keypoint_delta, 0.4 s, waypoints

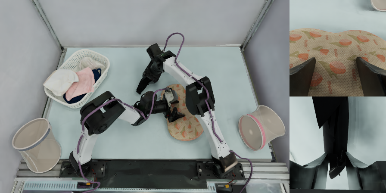R -10 911 644, -28 90 32, 82 40 -41, 31. L 150 892 458, 96 18 23, 24 -7 -97, 77. Camera 963, -2 86 51, 100 2 0

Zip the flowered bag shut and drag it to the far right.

R497524496532520476481493501 L499503498501506494498509502
